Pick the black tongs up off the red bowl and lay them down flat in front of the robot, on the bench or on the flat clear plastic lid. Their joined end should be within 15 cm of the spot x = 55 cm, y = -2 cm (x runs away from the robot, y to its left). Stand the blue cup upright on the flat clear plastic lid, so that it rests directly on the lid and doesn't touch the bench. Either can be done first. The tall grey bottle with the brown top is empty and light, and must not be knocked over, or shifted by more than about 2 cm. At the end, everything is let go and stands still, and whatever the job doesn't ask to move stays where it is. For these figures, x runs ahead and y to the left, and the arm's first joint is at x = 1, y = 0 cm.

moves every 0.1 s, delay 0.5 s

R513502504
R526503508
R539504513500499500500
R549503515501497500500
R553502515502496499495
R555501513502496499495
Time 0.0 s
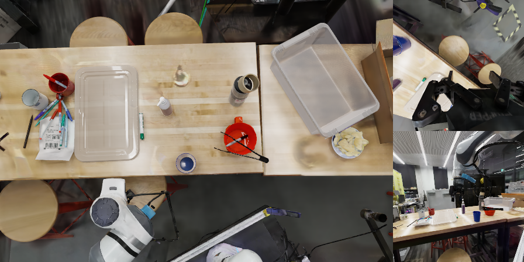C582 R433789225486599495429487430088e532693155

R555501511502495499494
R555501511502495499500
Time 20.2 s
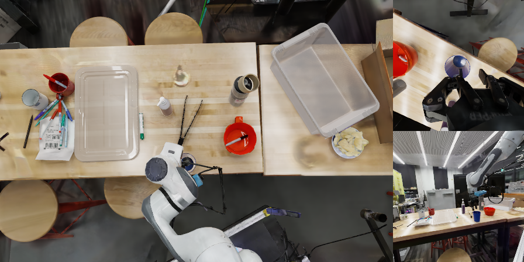C582 R482818258511599503413511453046e530693170

R494505509502498501500
R494504509502498501500
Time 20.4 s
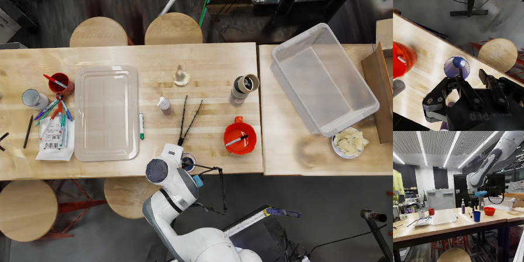C582 R482820257511599503413511452046e530693170

R494504510502498501500
R494504510502498501500
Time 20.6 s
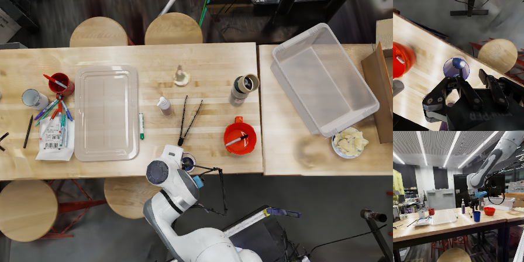C582 R482821257511599503413511451046e530693170

R494503510502498501500
R495503508
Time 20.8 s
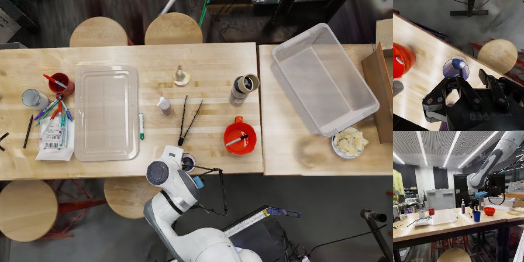C582 R482821256511599503413511451046e530693170

R497503506
R498501505
R500499504
R500498504
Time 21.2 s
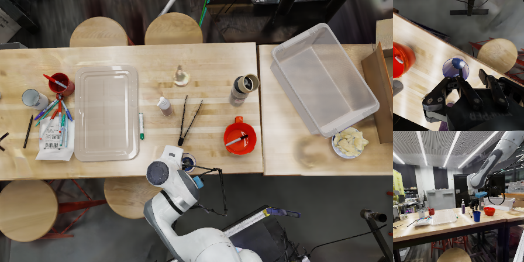C582 R481821257510599504413511451046e530693170

R501498503
R502499501
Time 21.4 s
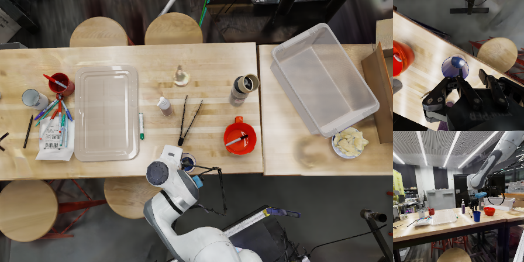C582 R481822257510599505414511450046e529693171

R502500500
hold
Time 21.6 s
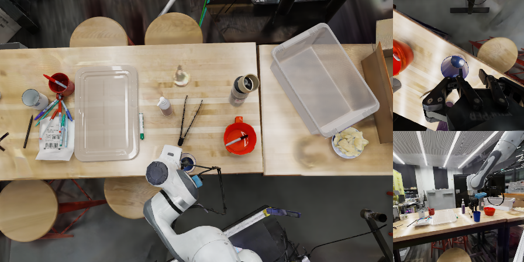C582 R480823258510599505414511450046e528693171

hold
hold
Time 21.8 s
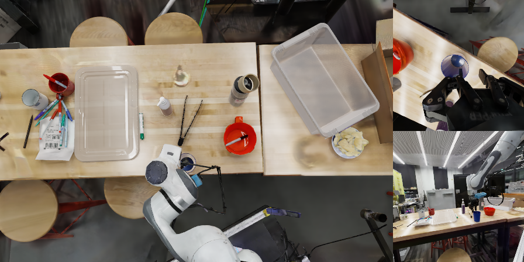C582 R480822258510599505414511450046e528693172

hold
hold
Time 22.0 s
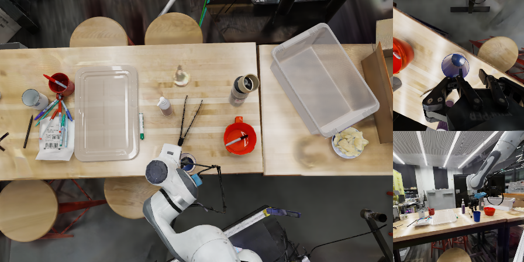C582 R480822259510599506414511450046e528693172

hold
hold
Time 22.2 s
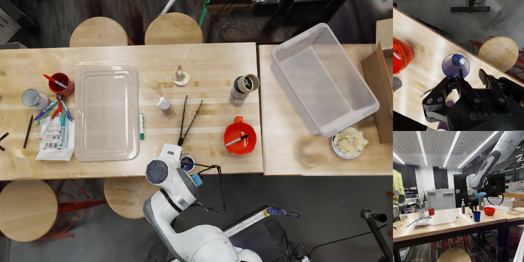C582 R480822259510599506414511450046e528693172

hold
R502509499
R503519499
R503526500
R502530501
R502528502
R501525503
R501518503
R500513502
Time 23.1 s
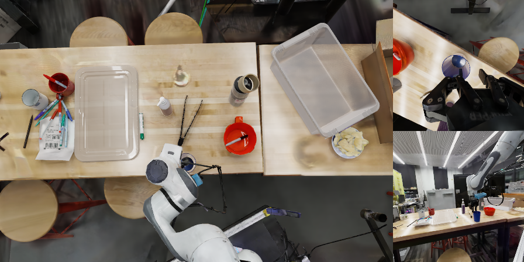C582 R481824259511599505414512450046e527693173

R500508502502500502460
R500504501502500502460
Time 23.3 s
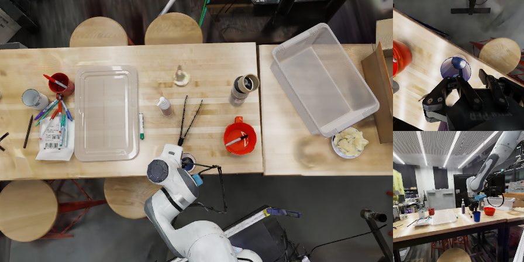C582 R481828259511599504414512450046e525693175

R500502501502500502460
R500501501502500502467
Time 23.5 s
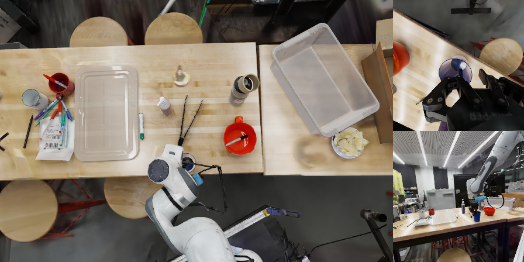C582 R482832259511599504414512450046e523694177

R500501500502500502477
R500501500501500502487
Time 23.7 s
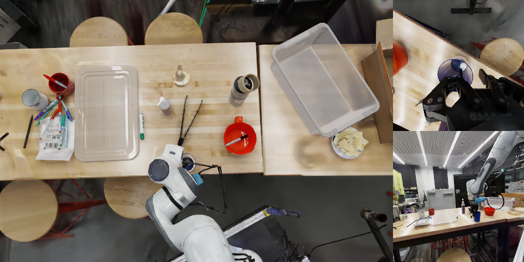C582 R482834259512599504414512450045e522694179

hold
hold
